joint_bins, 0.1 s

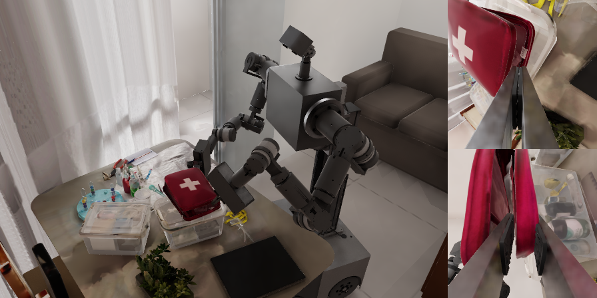R joints 117 -100 42 77 23 -18 -99, 492 47 140, 60 79 -9, -6 -7 -100, 16. L joints -139 -64 118 -106 -66 99 103, 478 289 215, 25 -50 -83, -38 73 -56, 0. Camera 795 1238 1120, -28 -77 -56, -94 34 0

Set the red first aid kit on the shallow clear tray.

128 128 128 128 129 128 128 0 128 128 128 128 128 128 128 0
